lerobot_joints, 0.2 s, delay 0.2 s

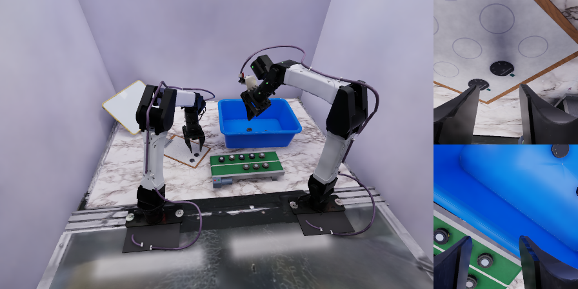R joints 29 95 93 -56 -3 -5, 335 -105 202, 41 31 -85, 59 -81 -1, 46. L joints -24 116 86 -61 0 -34, 311 153 40, -1 1 -100, 19 -98 -1, 39. Camera -386 112 710, 73 -6 -68, -8 -100 0
{"right_j1.pos": 29.5, "right_j2.pos": 95.3, "right_j3.pos": 93.1, "right_j4.pos": -55.9, "right_j5.pos": -3.5, "right_j6.pos": -5.3, "right_grip.pos": 51, "left_j1.pos": -23.8, "left_j2.pos": 115.5, "left_j3.pos": 86.0, "left_j4.pos": -60.7, "left_j5.pos": 0.3, "left_j6.pos": -34.0, "left_grip.pos": 44}

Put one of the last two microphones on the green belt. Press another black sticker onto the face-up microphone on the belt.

{"right_j1.pos": 24.8, "right_j2.pos": 101.8, "right_j3.pos": 93.2, "right_j4.pos": -46.9, "right_j5.pos": -4.4, "right_j6.pos": -6.6, "right_grip.pos": 51, "left_j1.pos": -23.8, "left_j2.pos": 115.5, "left_j3.pos": 86.0, "left_j4.pos": -60.7, "left_j5.pos": 0.3, "left_j6.pos": -34.0, "left_grip.pos": 44}
